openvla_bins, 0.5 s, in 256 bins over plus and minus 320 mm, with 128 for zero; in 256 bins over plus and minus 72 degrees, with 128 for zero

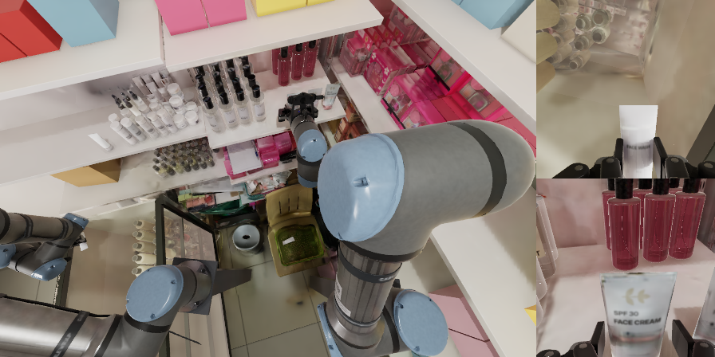R 99 -278 770, -7 -64 77, 99 -11 0, 61. L -890 302 946, -9 17 98, -87 47 -16, 28. Camera 650, -6 -41 -91

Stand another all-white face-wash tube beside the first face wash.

129 139 119 128 128 128 180 128 121 115 129 128 126 0
